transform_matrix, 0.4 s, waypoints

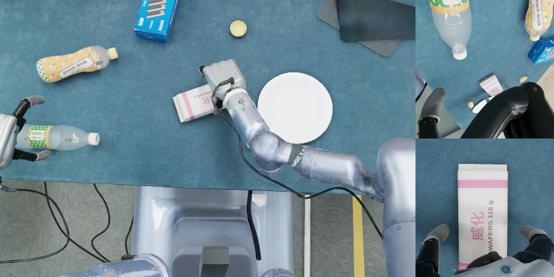R 419 39 49, -11 26 -96, 91 41 0, 93, tips 5 72 140, -2 152 142, -12 77 84, -30 81 77, -49 79 77. L 266 396 181, 39 -53 -75, 90 8 42, 101, tips 7 63 137, 13 155 141, 24 86 75, 39 85 65, 53 88 52. Camera 146 13 849, 19 3 -98, 9 -100 -1
right matrix: -0.397 0.911 -0.115 0.419 0.873 0.413 0.258 0.039 0.283 0.002 -0.959 0.049; gripper: 0.093; thumb: 0.005 0.072 0.140; index: -0.002 0.152 0.142; middle: -0.012 0.077 0.084; ring: -0.030 0.081 0.077; little: -0.049 0.079 0.077
left matrix: 0.164 0.904 0.395 0.266 0.848 0.076 -0.525 0.396 -0.505 0.421 -0.754 0.181; gripper: 0.101; thumb: 0.007 0.063 0.137; index: 0.013 0.155 0.141; middle: 0.024 0.086 0.075; ring: 0.039 0.085 0.065; little: 0.053 0.088 0.052

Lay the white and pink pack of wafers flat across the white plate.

right matrix: -0.401 0.911 -0.096 0.417 0.885 0.412 0.216 0.039 0.237 0.002 -0.972 0.020; gripper: 0.056; thumb: 0.005 0.080 0.134; index: -0.003 0.143 0.143
